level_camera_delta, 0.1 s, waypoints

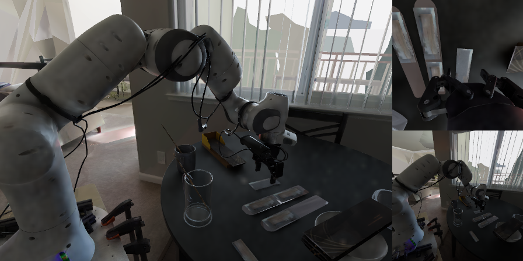R 281 532 768, 0 100 0, -39 0 92, 89. Camera 562, 0 39 92, 100 -1 0

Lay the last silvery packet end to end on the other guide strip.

R501501501500500499500
